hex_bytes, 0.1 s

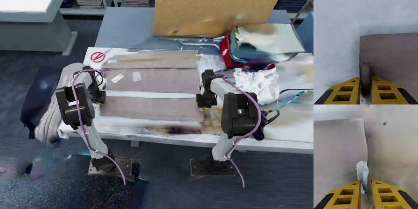R 246 849 434, 1 100 2, 100 -1 -5, 8. L -338 857 468, 0 100 -2, 100 0 -6, 8. Camera 880, -1 88 47, 100 2 0

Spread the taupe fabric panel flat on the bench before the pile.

80F7FB8047FF805808FFF800800800800800800FFF
